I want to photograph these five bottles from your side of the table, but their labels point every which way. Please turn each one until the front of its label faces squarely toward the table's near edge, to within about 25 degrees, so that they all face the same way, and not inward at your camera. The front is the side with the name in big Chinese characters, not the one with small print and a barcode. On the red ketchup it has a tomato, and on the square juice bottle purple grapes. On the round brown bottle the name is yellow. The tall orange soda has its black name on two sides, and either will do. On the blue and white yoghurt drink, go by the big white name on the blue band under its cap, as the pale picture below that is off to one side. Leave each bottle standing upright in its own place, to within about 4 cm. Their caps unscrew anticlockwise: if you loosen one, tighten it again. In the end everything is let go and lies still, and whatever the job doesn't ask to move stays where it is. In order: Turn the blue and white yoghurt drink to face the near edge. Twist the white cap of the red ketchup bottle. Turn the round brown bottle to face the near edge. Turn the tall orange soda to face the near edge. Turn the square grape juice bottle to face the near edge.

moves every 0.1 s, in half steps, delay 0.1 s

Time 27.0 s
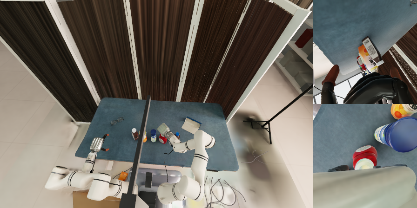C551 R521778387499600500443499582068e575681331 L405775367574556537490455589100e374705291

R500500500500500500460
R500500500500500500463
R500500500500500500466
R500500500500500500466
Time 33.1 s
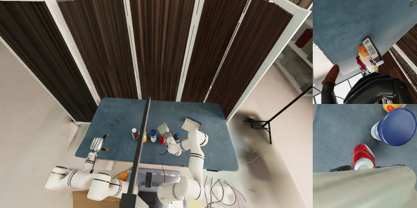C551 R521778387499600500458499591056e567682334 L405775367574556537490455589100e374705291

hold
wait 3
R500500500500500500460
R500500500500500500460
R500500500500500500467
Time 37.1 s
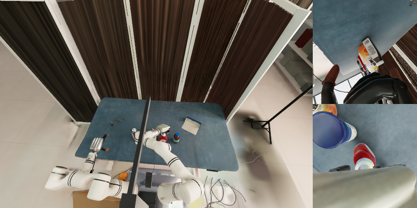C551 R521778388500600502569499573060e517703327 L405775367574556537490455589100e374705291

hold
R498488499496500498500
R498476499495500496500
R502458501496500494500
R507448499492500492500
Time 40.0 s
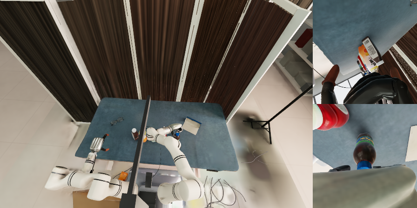C551 R552777387523595480568499573061e532704334 L405775367574556537490455589100e374705291

hold
R500500500500498500460
R500500500500498500460
R502500501500500500472
R502498501501500498476
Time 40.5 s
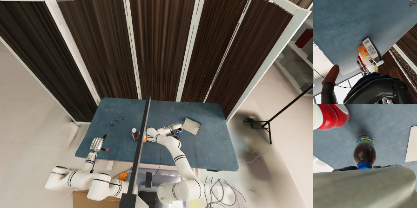C551 R552777387523595481568499574028e532704334 L405775367574556537490455589100e374705291

R500498500501500498476
R500500500500500500476
R500488500
R500476500
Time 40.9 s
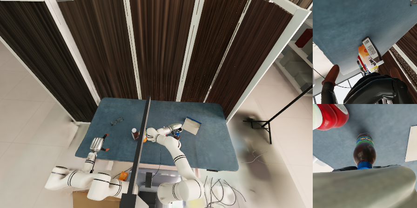C551 R552777387523595481568499574028e532704334 L405775367574556537490455589100e374705291

R500480500500498500490
R499492502500494500490
R500500500500484500490
R502496501501476498490
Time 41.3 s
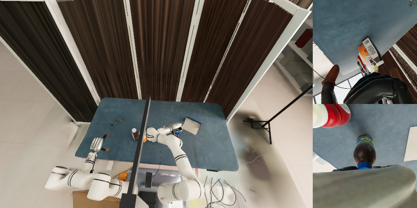C551 R552774386523595481564500576028e536700335 L405775367574556537490455589100e374705291

R506494502501458498490
R506494502501442498490
R506496501499434497490
R506496502501428498490
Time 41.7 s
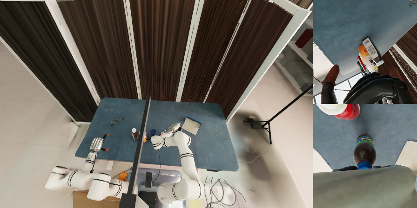C551 R551774386528595490535499594028e549693337 L405775367574556537490455589100e374705291

R506496502501426498490
R506498501501428498490
R504498502500430500490
R502496501500428500490
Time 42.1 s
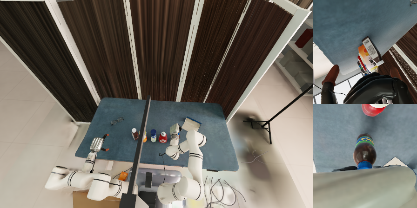C551 R552774386529595506483499599028e567685334 L405775367574556537490455589100e374705291

R504496502501432498490
R504498500502436496490
R504498500502442496490
R506498501502444496490
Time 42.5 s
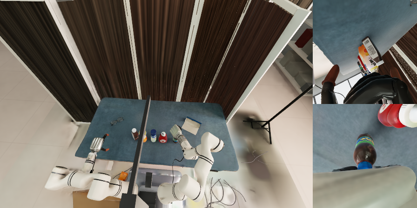C551 R552774386522596518440499580028e585678325 L405775367574556537490455589100e374705291

R506498502502446496490
R507498503502446494490
R504498502504440495490
R504498502507432494490
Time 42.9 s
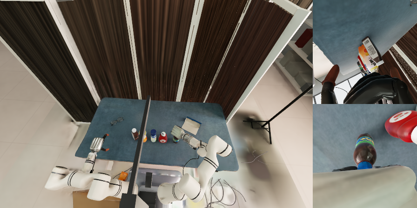C551 R553774386513596524415498552028e591678320 L405775367574556537490455589100e374705291

R498500499504440495490
R493500497503450497490
R491498501502468501490
R494498499502482501490
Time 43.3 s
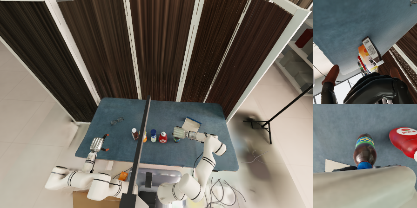C551 R553774386505595529402500517028e589686323 L405775367574556537490455589100e374705291

R496506500502492501490
R497514501
R499514502
R498508504
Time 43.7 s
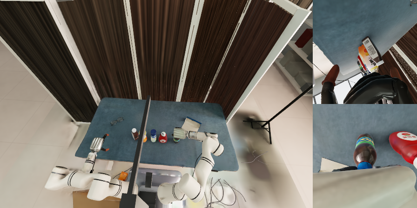C551 R553776386503595530401500512028e588691324 L405775367574556537490455589100e374705291

R496502505
R497498503
R497496503
R497496503
R498496504
R498496504
R498496504
R497498503
R497498503
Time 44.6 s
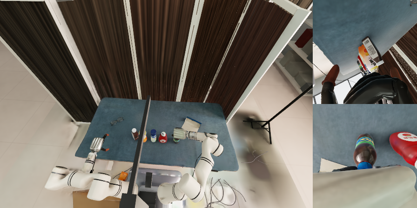C551 R553777386503595530401500512028e588692324 L405775367574556537490455589100e374705291

hold
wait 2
R500500500500500500530
R500500500500500500530
R500500500500500500522
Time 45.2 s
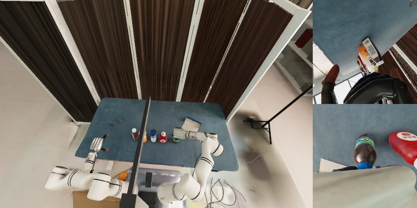C551 R553777386503595530401499512037e588692324 L405775367574556537490455589100e374705291

R503504499498500499506
R503504499
R502504496
R502502496
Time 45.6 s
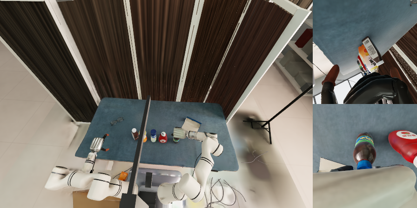C551 R553777387503595530401499512047e588692324 L405775367574556537490455589100e374705291

R501502498500506500500
R501502498500510500500
R501498503499526502500
R502496505500540500500
R504496502497556501500
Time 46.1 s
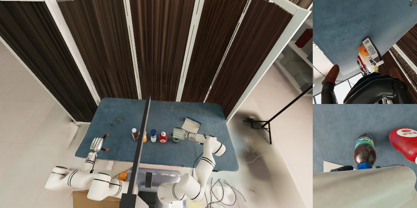C551 R553777386507595530403499524048e590687322 L405775367574556537490455589100e374705291

R506498502497566501500
R504500500496562505500
R502502496493556506500
R503502497496548505500
